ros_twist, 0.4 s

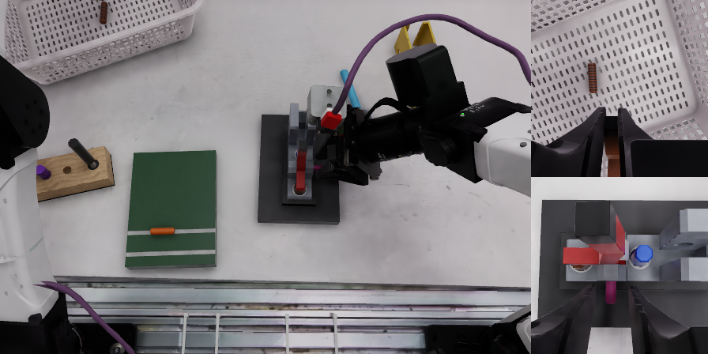R 254 -57 71, 3 82 -57, 100 -3 0, 27. L 573 284 172, 62 3 -79, 4 -100 -1, 12. Camera -3 17 690, 36 1 -93, 1 -100 -1

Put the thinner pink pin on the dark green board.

right_twist: {linear: {x: 0.000, y: 0.000, z: 0.000}, angular: {x: 0.00, y: 0.00, z: 0.00}}
right_gripper: {position: 0.026}
left_twist: {linear: {x: 0.000, y: 0.000, z: -0.002}, angular: {x: 0.00, y: 0.00, z: 0.00}}
left_gripper: {position: 0.000}
